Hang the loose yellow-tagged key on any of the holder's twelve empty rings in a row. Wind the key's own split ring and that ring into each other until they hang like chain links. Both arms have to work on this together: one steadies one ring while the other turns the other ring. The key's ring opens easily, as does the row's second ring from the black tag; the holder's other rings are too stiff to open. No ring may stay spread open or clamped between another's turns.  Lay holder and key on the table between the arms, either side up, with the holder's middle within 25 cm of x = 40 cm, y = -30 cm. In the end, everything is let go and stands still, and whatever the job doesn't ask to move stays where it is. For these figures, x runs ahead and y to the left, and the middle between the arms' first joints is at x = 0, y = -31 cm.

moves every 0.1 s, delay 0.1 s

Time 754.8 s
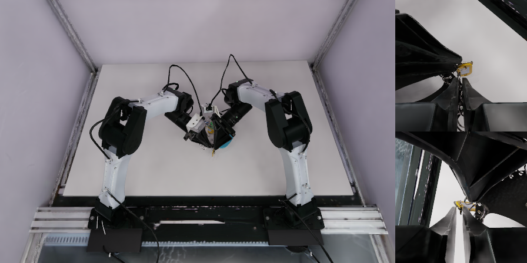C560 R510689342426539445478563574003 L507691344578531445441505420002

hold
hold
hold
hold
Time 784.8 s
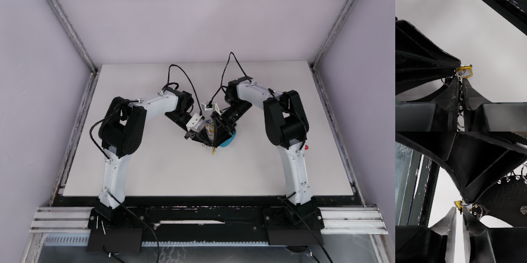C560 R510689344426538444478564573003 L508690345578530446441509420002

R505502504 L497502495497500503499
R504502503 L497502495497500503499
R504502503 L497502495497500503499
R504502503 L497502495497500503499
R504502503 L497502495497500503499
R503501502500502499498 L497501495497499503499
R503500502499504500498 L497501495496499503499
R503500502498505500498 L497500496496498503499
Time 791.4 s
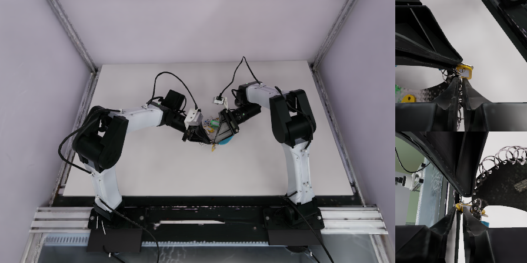C560 R511684346411518458493585552003 L507686346590523463463496407002

R499486501494504503498 L498493501501499497499
R499486501494505503498 L498493501501499497499
R499486501494505503498 L498493501501499497499
R499487501494505503498 L498493501501499497499
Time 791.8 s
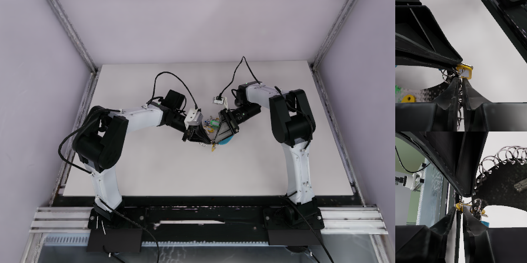C560 R511684346411518458493585552003 L507686346590523463463495407002

R499487501494504503498 L498493501501499497499
R499487501495504503498 L498494501501499497499
R499487501495504503498 L498493501502499497499
R499487501494505503498 L498493501502499497499
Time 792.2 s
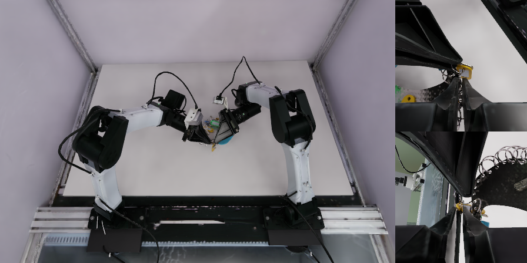C560 R511684346411518458493585552003 L507686346590523463463495407002

R499487501494504503498 L498494501502499497499
R499487501494504503498 L498494501502499497499
R499486501494505502498 L498493501502499496499
R499485501493506502498 L497492501502498496499
R499485501493506501498 L497492501502498496499
R499484501493506501498 L498491500501498496499
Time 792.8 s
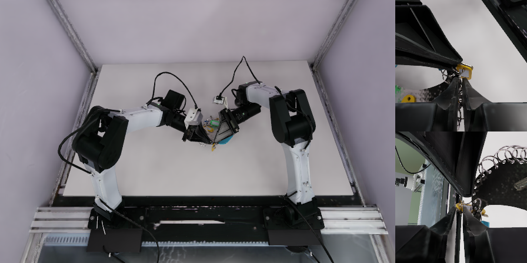C560 R510684346411518459494586550003 L507686346591522464464496407002

R499482500494506501498 L498490500501497496499
R499481500495506501498 L498489501501497495499
R500480500496506501498 L498488501501497495499
R499480501496506501498 L498487502501497495499
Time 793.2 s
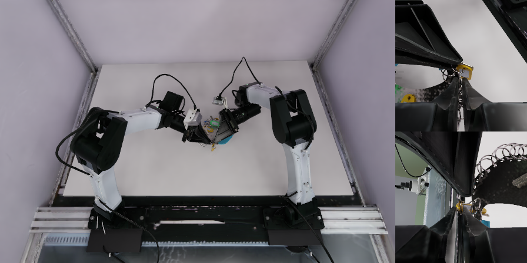C560 R510684346410518460497588547003 L507686346591521466466495406002

R500480501496506501498 L498487502502498495499
R500480501496506501498 L499488501502498495499
R500480501496506501498 L499488501503498494499
R500480501496506501498 L499488501503498494499
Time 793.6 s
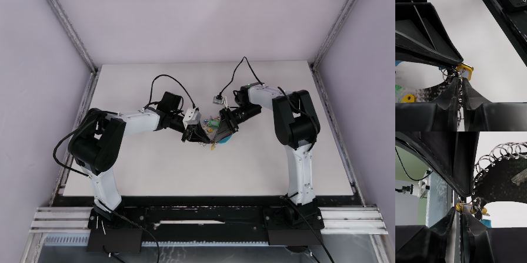C560 R510683347409519462500589545003 L506685347592520468468493405002

R500480501497505502498 L499487501503498494499
R500479501497505502498 L500487501503498494499
R501479501497505502498 L500488500503499494499
R501479500497505502498 L500488500503499494499
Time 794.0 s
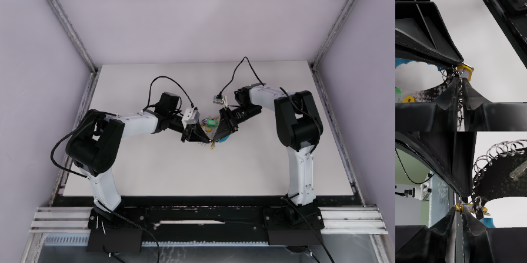C560 R510683347409520464503590543003 L506685347594519470471493405002

R501479500497506502498 L500487500504499494499
R500479500497505502498 L499487500504499494499
R500479500497505502498 L499487500504499493499
R500479501497505502498 L499487500504499493499
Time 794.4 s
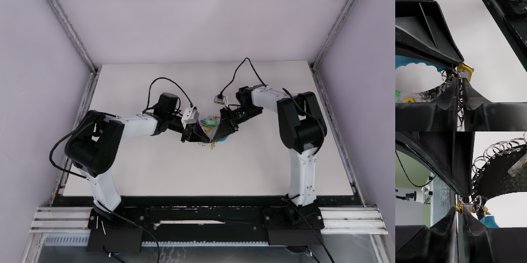C560 R510682347408521466505591542003 L506684347594517472473492404002

R500480500497505502498 L500488500505500493499
R501479500497505502498 L500487499505500493499
R500478500497505502498 L500486500505500493499
R500479500497505502498 L500486499505500493499
